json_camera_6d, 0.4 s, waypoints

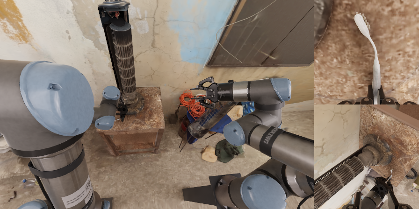R 169 -50 645, -77 0 64, 12 98 15, 40. L -316 99 884, -35 49 79, 1 85 -52, 9. Camera 1303, 7 -54 -84
{"right": {"position": [0.169, -0.050, 0.645], "rotation": [0.626, -0.194, 0.755, 0.121, 0.981, 0.151], "gripper": 0.040}, "left": {"position": [-0.316, 0.099, 0.884], "rotation": [0.936, 0.173, 0.307, 0.014, 0.852, -0.524], "gripper": 0.009}}

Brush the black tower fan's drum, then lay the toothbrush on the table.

{"right": {"position": [0.169, -0.050, 0.646], "rotation": [0.626, -0.194, 0.755, 0.121, 0.981, 0.152], "gripper": 0.040}, "left": {"position": [-0.316, 0.094, 0.877], "rotation": [0.936, 0.173, 0.307, 0.014, 0.852, -0.524], "gripper": 0.040}}
